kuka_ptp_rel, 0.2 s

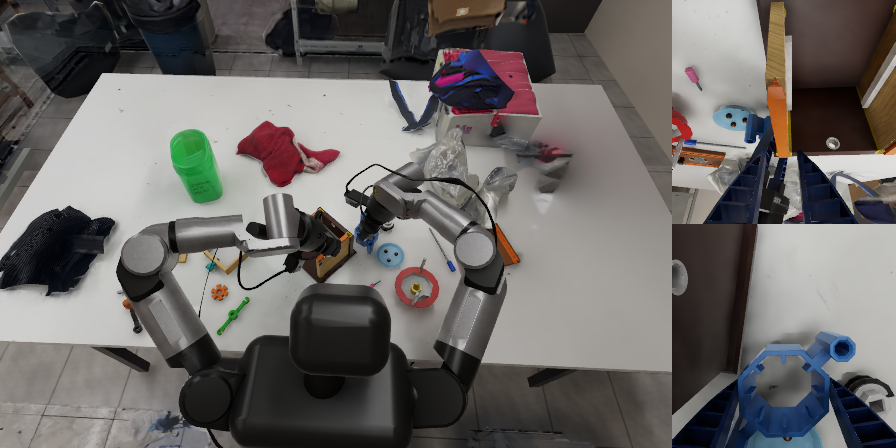R joints -110 -51 92 -70 64 -70 73, 497 -95 62, 14 22 -96, 84 -54 0, 71. L joints 59 154 92 -114 -81 -54 53, 408 4 150, 38 -37 -85, 68 73 -1, 26. Camera -130 -32 1051, 55 3 -83, 5 -100 0

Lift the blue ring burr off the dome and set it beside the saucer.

R: PTP_REL {A1 0.26, A2 0.93, A3 -0.07, A4 1.48, A5 -0.14, A6 -0.29, A7 -1.30}
R: GRIP(30.4)
L: GRIP(27.5)
